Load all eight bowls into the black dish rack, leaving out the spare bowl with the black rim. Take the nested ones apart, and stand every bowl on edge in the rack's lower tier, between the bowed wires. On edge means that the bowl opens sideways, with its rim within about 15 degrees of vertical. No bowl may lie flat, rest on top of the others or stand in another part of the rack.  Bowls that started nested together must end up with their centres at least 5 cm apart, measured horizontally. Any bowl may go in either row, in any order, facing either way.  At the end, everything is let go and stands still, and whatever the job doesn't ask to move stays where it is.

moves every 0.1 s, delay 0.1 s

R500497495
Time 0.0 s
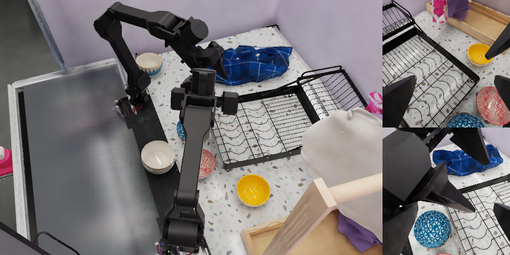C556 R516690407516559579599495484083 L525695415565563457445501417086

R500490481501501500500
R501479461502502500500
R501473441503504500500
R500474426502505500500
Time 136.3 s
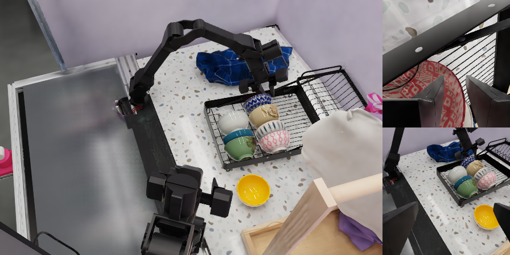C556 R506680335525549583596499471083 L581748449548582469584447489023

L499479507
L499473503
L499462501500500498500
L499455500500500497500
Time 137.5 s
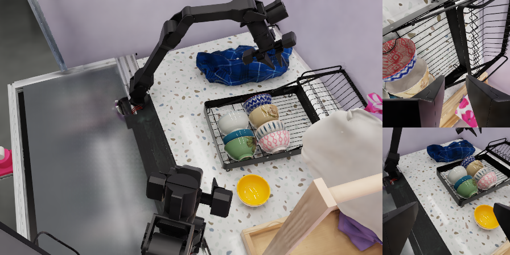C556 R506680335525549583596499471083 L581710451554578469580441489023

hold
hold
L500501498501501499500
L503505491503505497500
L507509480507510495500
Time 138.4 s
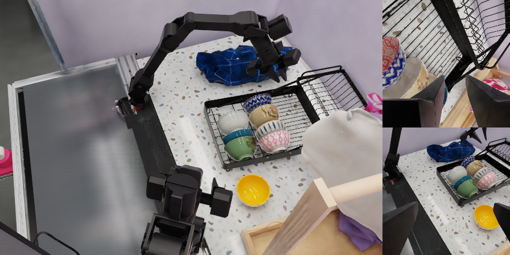C556 R506680335525549583596499471083 L584716437556576467566435462023

L503522434519528483500
L497521428520529481500
L490521424521529480500
L483521422521530479500
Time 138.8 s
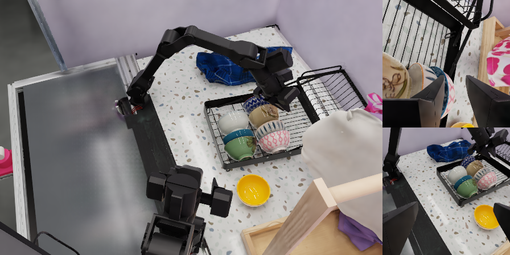C556 R506680335525549583596499471083 L583725410560571463527438426023

L476521423520530478500
L469519425519528477500
L463518430518526477500
L459516436517525477500
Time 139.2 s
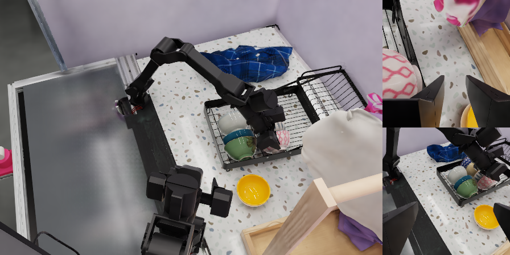C556 R506680335525549583596499471083 L572734380563563455476460411023

L456514443516523478500
L456511451514520479500
L458509459511517481500
L461507467509515484500
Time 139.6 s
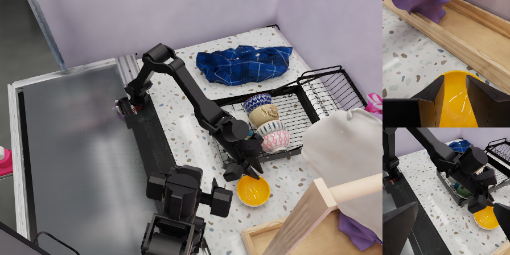C556 R506680335525549583596499471083 L555740359564553445440491420023

L468505476507512487500
L476504483505508491500
L486501491503504494500
L494500496501502497500
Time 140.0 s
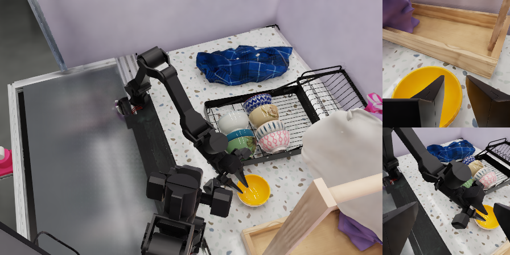C556 R506680335525549583596499471083 L543742350564548439428508431023

hold
hold
hold
hold
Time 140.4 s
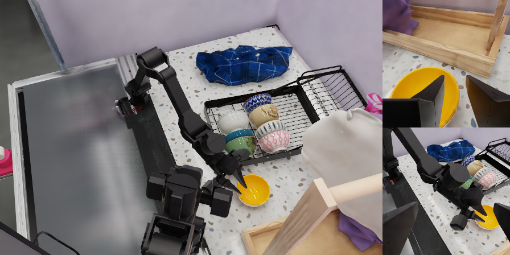C556 R506680335525549583596499471083 L543742349564547439428510431023

hold
L503504497
L506508494
L508510492
L506508492
L506507493
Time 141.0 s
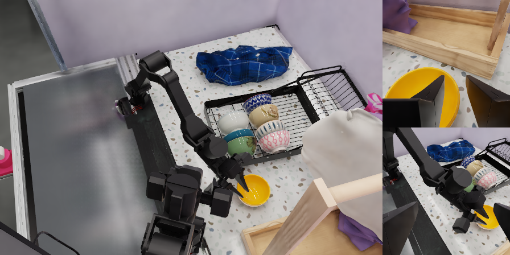C556 R506680335525549583596499471083 L545745347564547439428510431023

L506508492
L506509492
L506510492
L506510493
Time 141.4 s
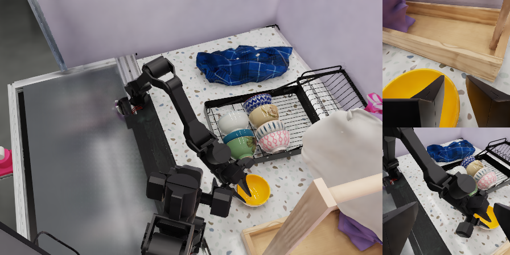C556 R506680335525549583596499471083 L547748344564547439428510431023

L506511495
L504513498
L502513499
L502511500
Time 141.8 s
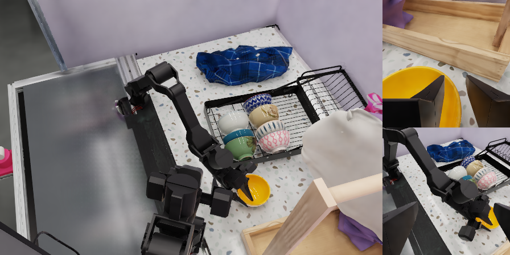C556 R506680335525549583596499471083 L549753343564547439428510431023

L501510500
L500506500501500500477
L500502500501500500477
L500500500500500500490
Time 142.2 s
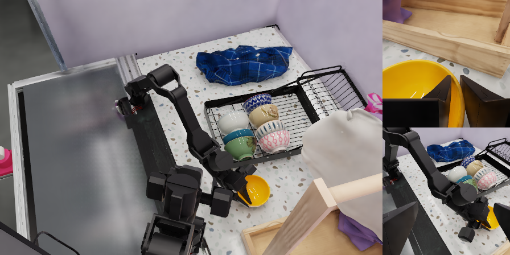C556 R506680335525549583596499471083 L549756343564547439428510432008

L500500500500500501493
L500501500500500501493
L500500500500500500493
L501496501
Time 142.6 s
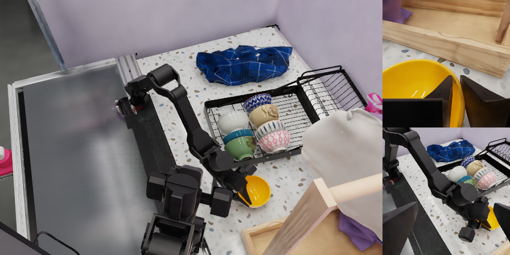C556 R506680335525549583596499471083 L549756343564547439428510432007

L500493500
L499487500
L500482500
L499472500
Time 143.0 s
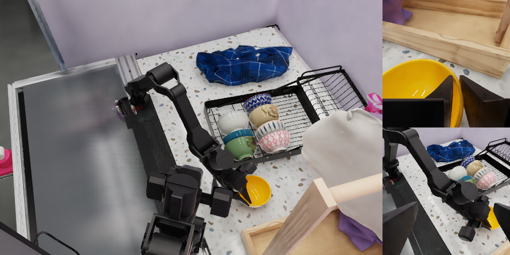C556 R506680335525549583596499471083 L549753343564548440428510432006

L500464501
L499454500
L499446500
L499442502
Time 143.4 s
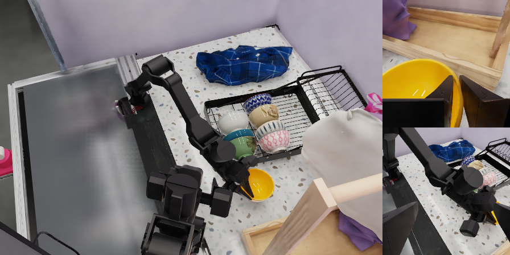C556 R506680335525549583596499471083 L549739343564548440428510432005

L499442502
L493446509
L486449516
L483451521
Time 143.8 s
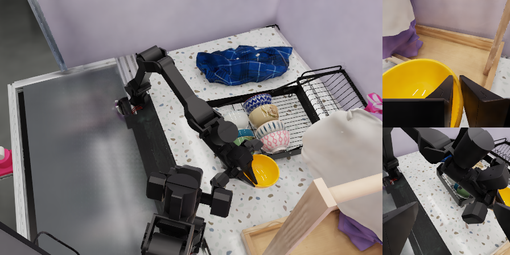C556 R506680335525549583596499471083 L547717345564548440428510432005

L482451521
L489470513
L496488504
hold
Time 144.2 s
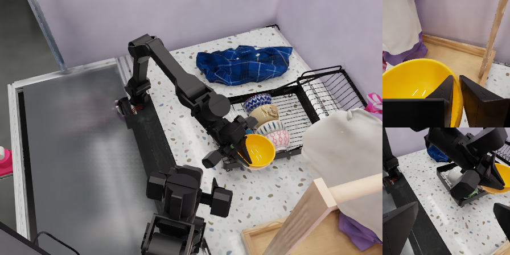C556 R506680335525549583596499471083 L542702351564547439428510432005

hold
hold
hold
hold
hold
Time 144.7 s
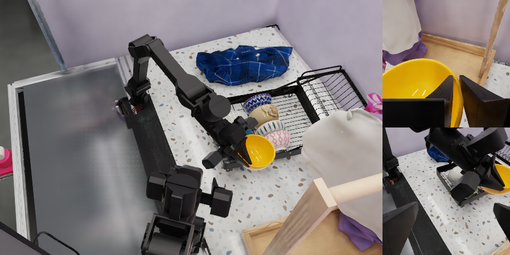C556 R506680335525549583596499471083 L542702351564548439428510432005

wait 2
L501500502499500500494
L503500506498498502494
L507503511496496505494
L511503518494494507494
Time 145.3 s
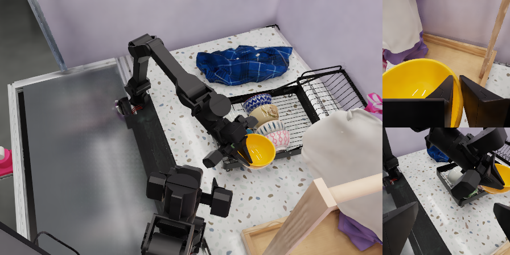C556 R506680335525549583596499471083 L543702353564547440429508430005

L513505524492492510494
L515505530490490512494
L516505535488488513494
L517507539487486514494
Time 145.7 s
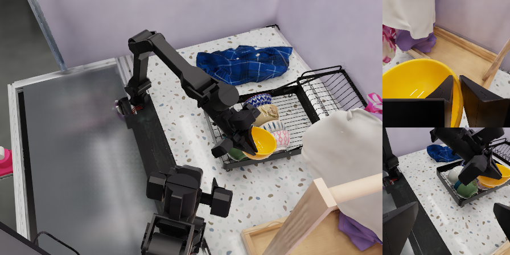C556 R506680335525549583596499471083 L548703363565549442439489422005

L517508543485484516494
L516508546483483517494
L514508550482482517494
L511509551481481518494
